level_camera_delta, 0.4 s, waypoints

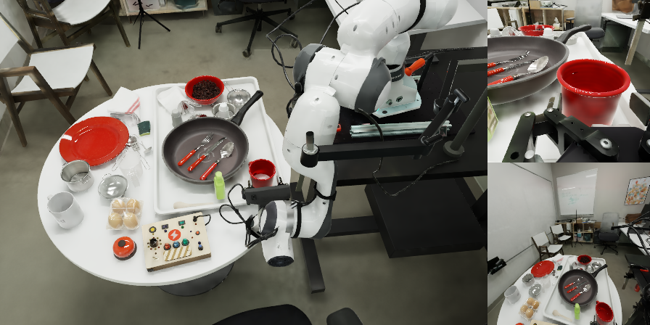R 61 1016 751, -9 21 97, 99 -3 10, 88. Camera 1072, -1 78 63, 100 1 0

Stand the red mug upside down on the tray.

R494507527498497503499
